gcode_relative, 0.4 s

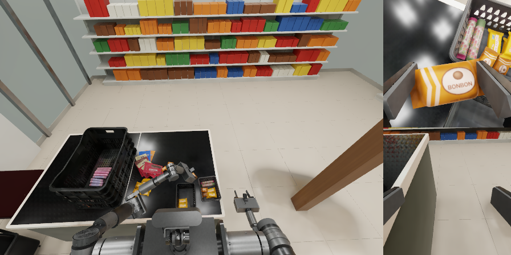R 374 -425 105, 93 -1 -37, -2 -100 -1, 80. L 515 -73 134, 21 -54 -82, -90 -44 6, 53. Camera -101 -47 1312, 70 -2 -71, -4 -100 -1

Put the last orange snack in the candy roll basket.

T1 G91 G1 X0.0 Y0.0 Z0.0 A0.0 B0.0 C0.0 S79.4
T2 G91 G1 X-49.5 Y-84.4 Z-8.1 A-3.8 B-3.7 C-13.9 S49.8
